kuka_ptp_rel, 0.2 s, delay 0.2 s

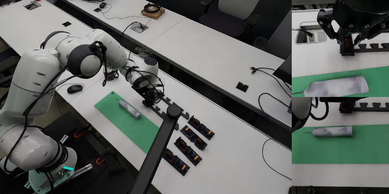R joints 8 47 -10 -106 14 152 -6, 620 -20 51, -1 1 -100, -8 -100 -1, 56. Camera 145 -435 977, 41 39 -82, 69 -73 0

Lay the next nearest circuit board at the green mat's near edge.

PTP_REL {A1 0.14, A2 -2.36, A3 -1.82, A4 -3.76, A5 0.66, A6 1.93, A7 3.44}
GRIP(69.5)
